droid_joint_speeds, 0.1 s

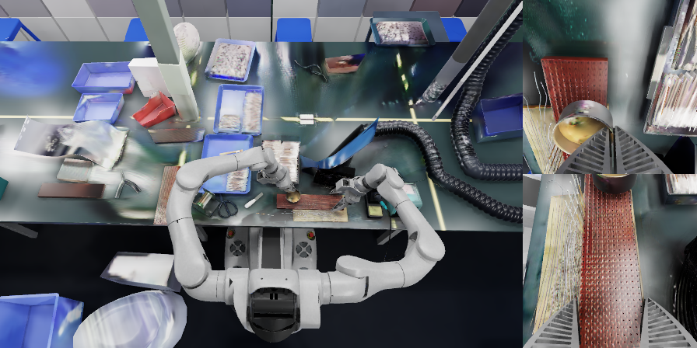R joints -44 -78 -52 -98 18 -12 73, 450 -300 26, 1 43 -90, 100 -3 0, 76. L joints -12 22 112 -90 111 -40 29, 498 -103 65, 1 -43 -90, 100 2 1, 3. Camera -110 17 1393, 46 2 -89, 1 -100 -2

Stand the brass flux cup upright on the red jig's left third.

[0.00, 0.00, 0.00, 0.00, 0.00, 0.00, 0.00, 0.40, -0.01, 0.07, 0.01, -0.09, 0.00, 0.00, -0.02, 1.00]
